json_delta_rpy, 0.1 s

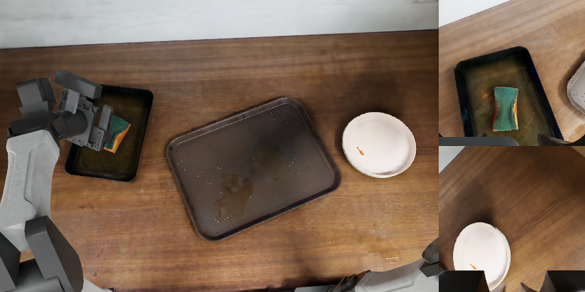R 277 -531 166, 55 -7 -84, -57 -76 -31, 19. L 414 292 131, 53 -31 -79, -48 -88 2, 67. Camera 50 33 926, 36 -4 -93, -7 -100 1

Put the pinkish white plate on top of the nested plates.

{"left": {"position": {"x": 0.1, "y": -0.1, "z": -0.5}}}
